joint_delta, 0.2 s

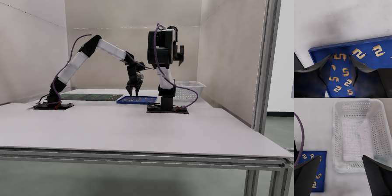R joints -11 34 47 -38 -6 -2, 233 -332 237, 90 -7 -43, -8 -100 0, 94. L joints -57 130 106 -47 -16 -40, 293 -89 27, 40 -10 -91, -24 -97 0, 39. Camera -890 -273 226, 98 8 -18, 8 -100 0

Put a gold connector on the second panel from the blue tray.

R500500500499500500499 L500503492503499497499
